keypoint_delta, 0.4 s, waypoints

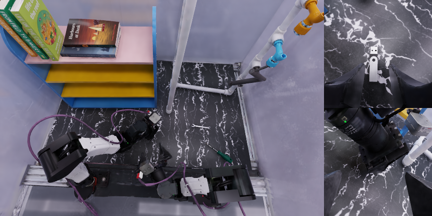R -33 765 156, -42 0 91, 81 -44 38, 96. L -24 864 297, 61 53 59, 71 -2 -71, 39. Camera 903, 2 90 44, 100 -2 0

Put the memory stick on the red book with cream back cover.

R500500500496502498503498502 L506518509497498506503497499
